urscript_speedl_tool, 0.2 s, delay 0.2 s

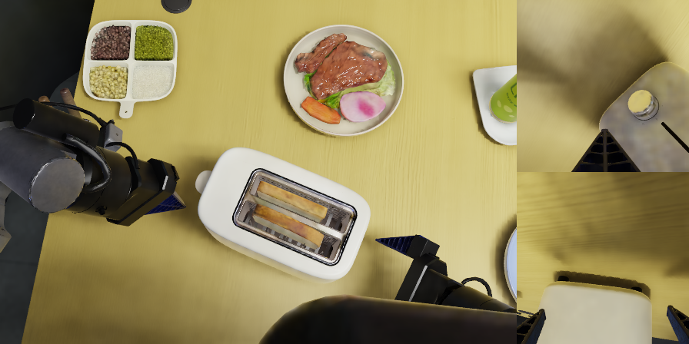R 169 847 62, -47 78 42, -43 21 -88, 100. L -122 830 167, 47 88 6, 77 -44 45, 0. Camera 900, 0 97 25, 100 0 0

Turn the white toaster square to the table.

speedl(in_tool([-0.019, 0.150, -0.002, -0.60, 0.19, 1.01]), a=5) # right
rq_move(7) # right
speedl(in_tool([0.081, 0.147, 0.080, 0.26, -0.28, -0.09]), a=5) # left
rq_move(255) # left
